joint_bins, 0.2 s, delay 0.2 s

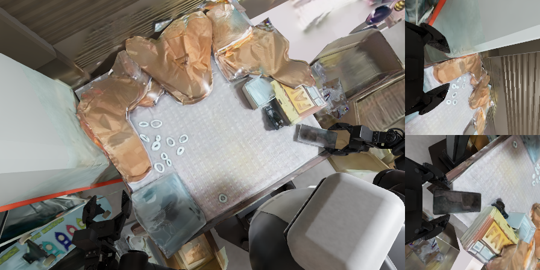R joints 72 -26 -35 -125 0 10 48, 97 -388 24, 33 33 -88, 70 -71 0, 79. L joints 12 15 46 -132 -18 55 -79, 377 449 222, 77 -29 -58, -36 -93 -1, 92. Camera 303 114 1021, 9 -5 -99, -52 -85 -1

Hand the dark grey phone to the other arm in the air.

126 126 134 121 136 132 132 180 128 128 128 128 128 128 128 255
